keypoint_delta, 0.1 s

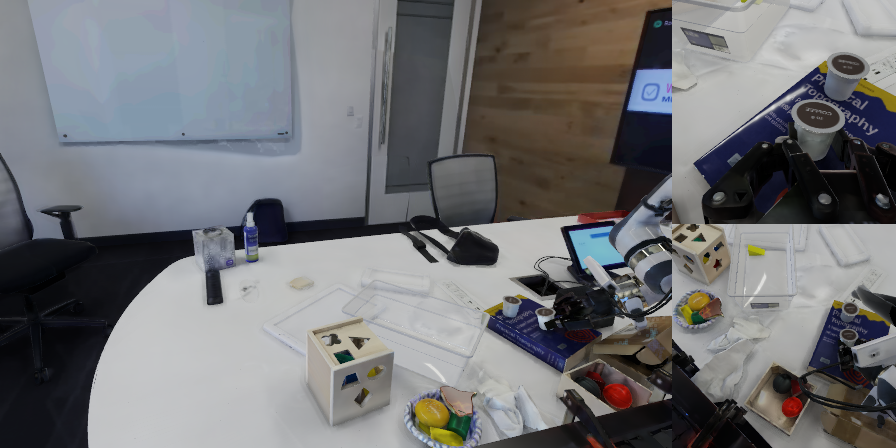R 584 591 885, -80 56 20, 24 -1 97, 39. Camera 661, 1 35 94, 100 -3 0

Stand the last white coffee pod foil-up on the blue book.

R500499499495502480506500524
